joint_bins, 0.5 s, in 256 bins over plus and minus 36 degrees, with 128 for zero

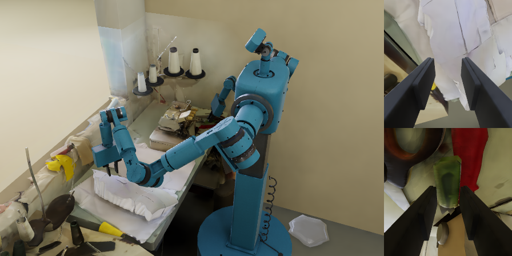R joints 107 -94 93 111 8 -107 -26, 385 -432 41, 37 18 -91, -45 89 0, 25. L joints -142 -73 135 -83 -48 110 -10, 572 386 198, 0 0 -100, -55 -84 1, 30. Camera -259 1452 1332, 31 -76 -56, -93 -38 0

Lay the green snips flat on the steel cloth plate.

138 132 114 134 126 93 134 0 128 128 128 128 128 128 128 108
